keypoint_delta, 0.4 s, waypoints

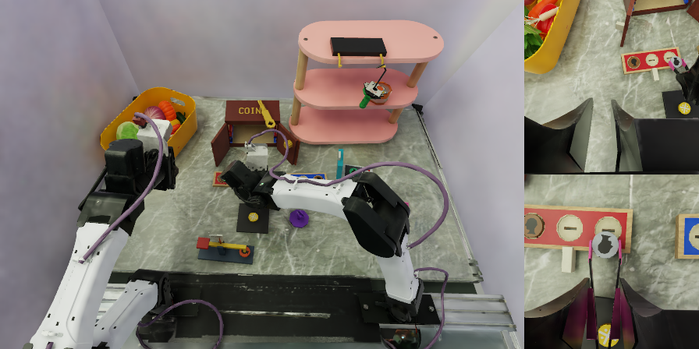R -23 782 469, -6 66 75, 100 4 4, 31. L -223 613 421, 15 50 85, 99 -1 -17, 18. Camera 846, 1 83 55, 100 -1 0

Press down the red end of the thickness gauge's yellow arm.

R495517509513479520504476517 L501499501494501500502501497
